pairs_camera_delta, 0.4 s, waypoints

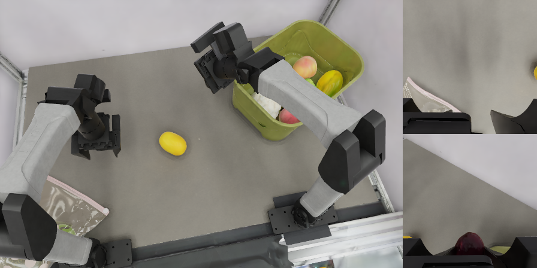R 39 -158 771, -43 -21 88, 73 -65 21, 47. L -279 61 733, -10 34 93, 99 -9 14, 72. Camera 826, 1 -38 -92

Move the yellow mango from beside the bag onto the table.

R: position x=-84 y=+26 z=+89 rotation rx=-7.2 ry=+3.4 rz=+0.7 grip=-44 | L: position x=-64 y=+91 z=-19 rotation rx=-3.3 ry=+13.9 rz=+23.4 grip=-1
